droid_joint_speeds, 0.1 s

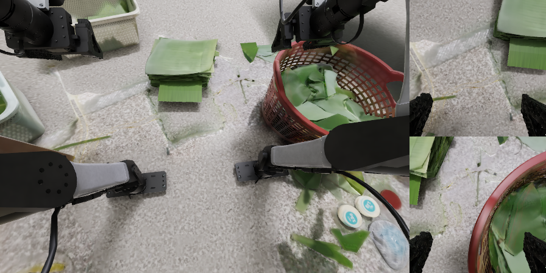R joints -12 78 98 -83 -7 -13, 280 -266 314, 46 3 -89, 4 -100 -1, 94. L joints 12 78 99 -84 7 11, 276 272 317, 46 -2 -89, -2 -100 1, 94. Camera -64 24 561, 38 -9 -92, -12 -99 5

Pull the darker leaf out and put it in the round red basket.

[0.17, -0.21, -0.28, 0.26, 0.07, -0.03, 0.00, -0.12, 0.02, -0.07, 0.08, -0.05, -0.29, 0.00]
